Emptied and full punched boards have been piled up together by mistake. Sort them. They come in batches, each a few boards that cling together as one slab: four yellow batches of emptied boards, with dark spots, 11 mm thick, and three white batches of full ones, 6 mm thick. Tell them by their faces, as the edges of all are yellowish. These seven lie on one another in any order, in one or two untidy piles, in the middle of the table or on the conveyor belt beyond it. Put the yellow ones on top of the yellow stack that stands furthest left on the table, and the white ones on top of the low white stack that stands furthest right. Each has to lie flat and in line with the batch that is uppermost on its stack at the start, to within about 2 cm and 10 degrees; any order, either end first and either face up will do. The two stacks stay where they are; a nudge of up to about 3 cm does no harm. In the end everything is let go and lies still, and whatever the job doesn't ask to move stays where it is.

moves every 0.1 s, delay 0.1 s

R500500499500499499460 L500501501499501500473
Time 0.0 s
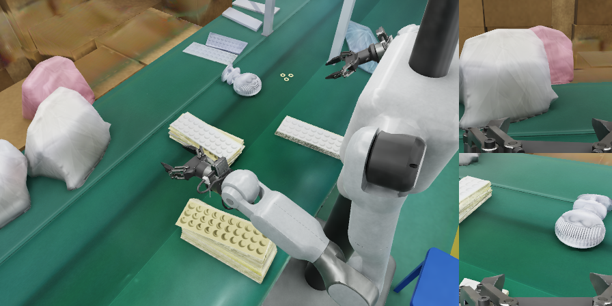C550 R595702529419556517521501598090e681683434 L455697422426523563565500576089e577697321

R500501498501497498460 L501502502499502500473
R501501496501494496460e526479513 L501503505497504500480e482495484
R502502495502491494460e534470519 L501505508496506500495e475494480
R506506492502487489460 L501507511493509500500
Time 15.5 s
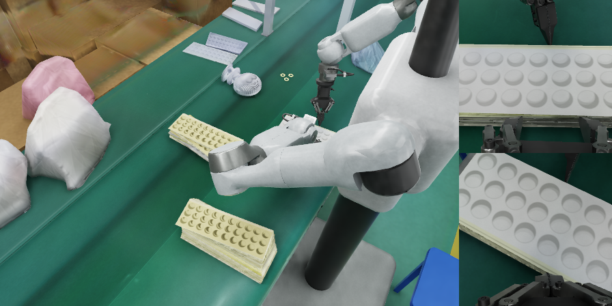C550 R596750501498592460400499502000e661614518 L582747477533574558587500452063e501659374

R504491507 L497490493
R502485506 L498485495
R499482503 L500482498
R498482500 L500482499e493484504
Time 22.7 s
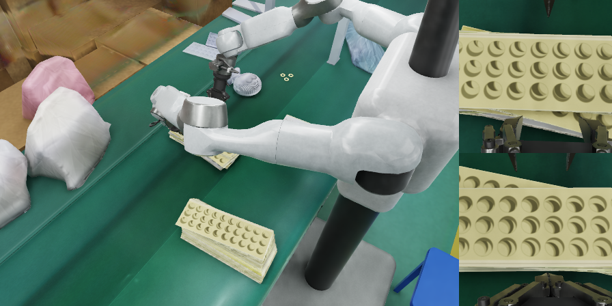C550 R486739497478592467416499554000e579623510 L470736470521591535586500449063e489626377

R501518497 L501518502
R500516497 L502516502
R499511497 L500512502
R499506498 L499507502
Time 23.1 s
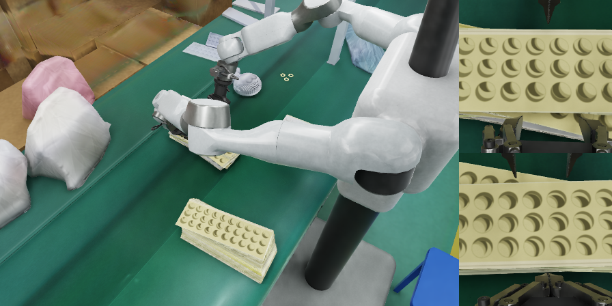C550 R486744496478592467416500554000e579625509 L470741470521591535586500449063e490629379

R498504498 L501505503e502510500
R497502496 L503503505e502509500
R496501494 L505501507
R495500493 L504500507
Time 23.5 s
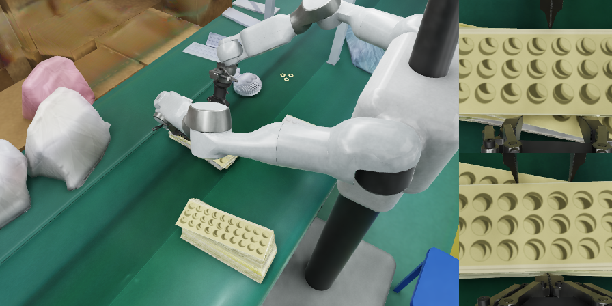C550 R485745494478592467416500554000e578626509 L471742472521592535586500449063e491631379

R495498491499499501500 L506498507501501499500
R495496487 L509496509502501499500
R494494484497498502500 L511495512503501498500
R494491484497498502500 L511492512503501498500
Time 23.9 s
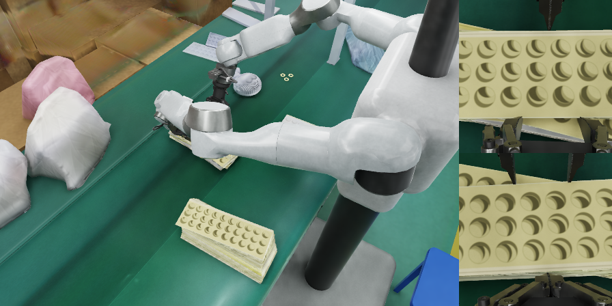C550 R484745494478592468416499555000e578626508 L471742472520592534586500449063e491631379

R495489485497498501500 L511489512503502498500
R496484485498498501500 L511483512503502498500e498499495
R495480486 L511478513503501498500e497497494
R495480486498499501500 L512480513503501498500
